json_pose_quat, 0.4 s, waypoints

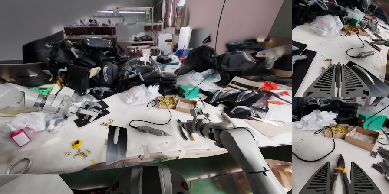R 335 -218 42, 80 14 -58, 18 -98 1, 62. L 304 325 144, 44 -62 -65, -62 -73 28, 17. Base. Camera -238 23 581, 86 0 -51, 0 -100 -1
{"right": {"position": [0.335, -0.218, 0.042], "rotation": [0.037, -0.885, -0.080, -0.458], "gripper": 0.062}, "left": {"position": [0.304, 0.325, 0.144], "rotation": [0.260, 0.869, -0.261, 0.331], "gripper": 0.017}, "base": [0.000, 0.000, 0.000]}

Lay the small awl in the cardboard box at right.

{"right": {"position": [0.340, -0.171, 0.097], "rotation": [0.091, -0.857, -0.079, -0.501], "gripper": 0.059}, "left": {"position": [0.336, 0.248, 0.157], "rotation": [0.339, 0.842, -0.174, 0.382], "gripper": 0.010}}
